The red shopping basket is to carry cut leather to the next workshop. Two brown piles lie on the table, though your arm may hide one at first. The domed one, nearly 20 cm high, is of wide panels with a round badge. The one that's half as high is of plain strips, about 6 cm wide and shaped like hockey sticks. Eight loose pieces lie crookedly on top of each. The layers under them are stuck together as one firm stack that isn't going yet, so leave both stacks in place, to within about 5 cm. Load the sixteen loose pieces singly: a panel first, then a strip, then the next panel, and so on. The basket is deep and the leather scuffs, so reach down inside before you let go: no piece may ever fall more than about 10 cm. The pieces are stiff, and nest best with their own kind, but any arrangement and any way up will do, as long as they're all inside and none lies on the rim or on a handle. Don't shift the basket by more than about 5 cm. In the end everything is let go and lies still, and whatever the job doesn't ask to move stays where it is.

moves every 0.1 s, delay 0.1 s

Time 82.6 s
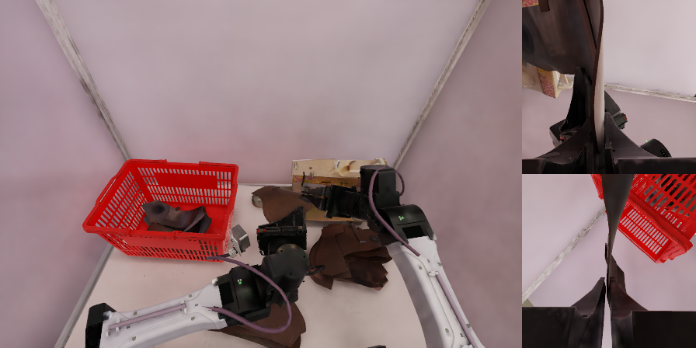C545 R528624357446553566482569430002 L519615338502509600487401509002

hold
hold
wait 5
R500499500501500500519
R500499500501500500519
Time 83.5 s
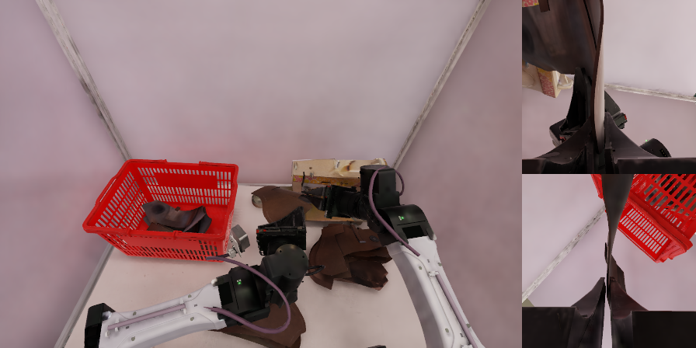C545 R528624357446553566482569430003 L519615338503509600486401509002

R500500500501500500516
R500504498
R500505498
R501504498
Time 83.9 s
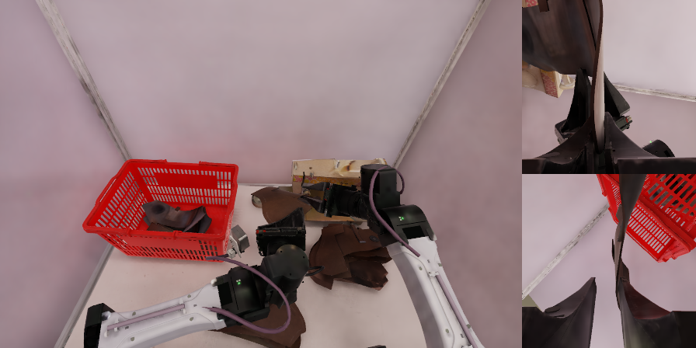C545 R528623357446551567482571432020 L519616338503510599487401510002

R501504499
R513499482496500497500 L501502499499501506498
R525494466494499496500 L501505499499502512498
R540495460497505491500 L490493506499504524498
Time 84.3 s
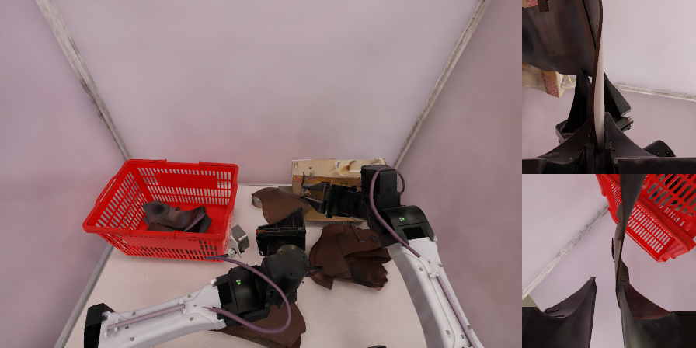C545 R530623355446553566482569430020 L520617338504511599491401511002

R549494462501510487500 L478478513499505533498
R546511470501512484500 L466463519500506538498
R543528481497513481500 L458454523501506540498
R541546493493515479500 L455460521501508543498
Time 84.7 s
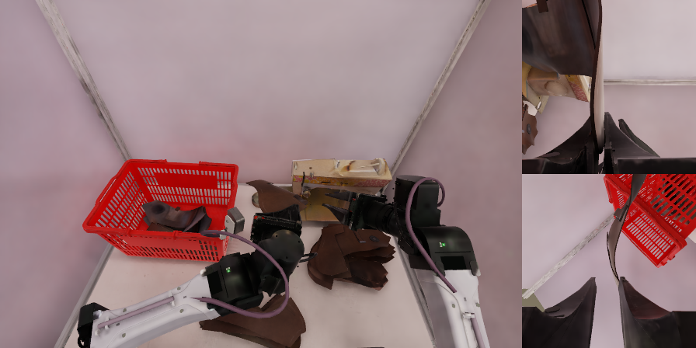C545 R543617344458550576481576438020 L513611343505514599523403512002

R541555499491516478500 L455468519500509545498
R542556500491517477500 L455479519499510546498
R544552500493518477500 L454486519497511546498
R546547501495518476500 L454501520494511545498
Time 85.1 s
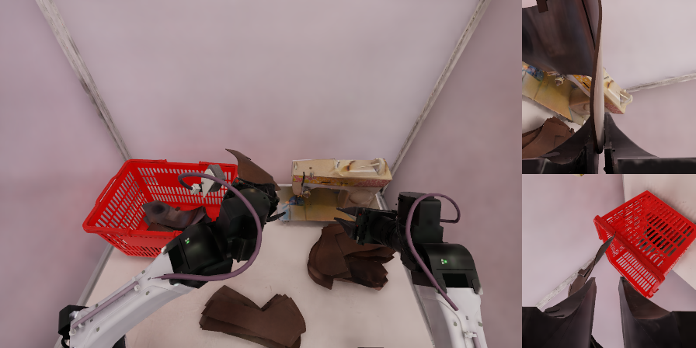C545 R551629343475560576484575436020 L500603348506516599555417510002

R547546503496518476500 L455513520491512544498
R548545504497518476506 L458533522486512543498
R548545504497518475506 L459545524482512542498
R548543504497518475505 L460552524479512540498
